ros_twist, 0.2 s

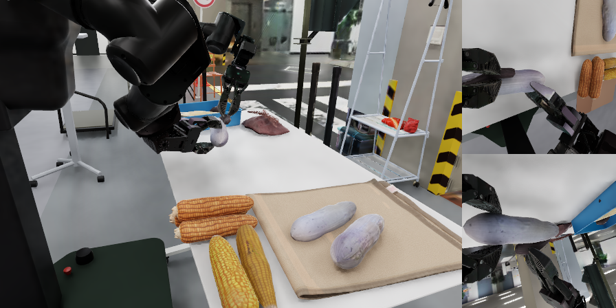R 405 -5 101, 79 55 -28, 39 -9 92, 53. L 449 66 142, -39 -48 -79, -92 22 32, 6. Camera 189 -874 426, 26 88 -40, 96 -28 0

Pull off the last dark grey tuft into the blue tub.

right_twist: {linear: {x: -0.001, y: -0.003, z: -0.003}, angular: {x: -0.01, y: 0.01, z: 0.01}}
right_gripper: {position: 0.012}
left_twist: {linear: {x: 0.002, y: -0.002, z: 0.007}, angular: {x: -0.02, y: 0.01, z: 0.00}}
left_gripper: {position: 0.000}
